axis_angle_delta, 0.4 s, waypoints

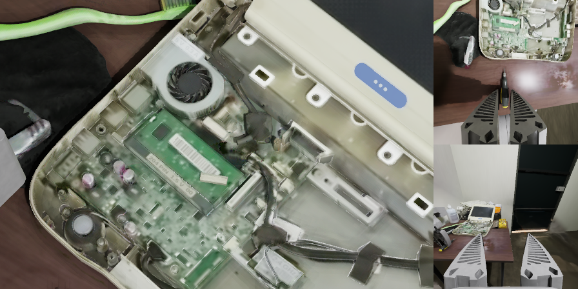R 361 -263 213, 94 0 -34, 1 -100 3, 119. L 495 83 23, 5 -14 -99, -7 -99 14, 31. Camera 447 -143 804, 30 23 -93, 60 -80 -1

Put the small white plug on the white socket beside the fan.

left position: 0.4 0.4 3.5; gripper: 3.1
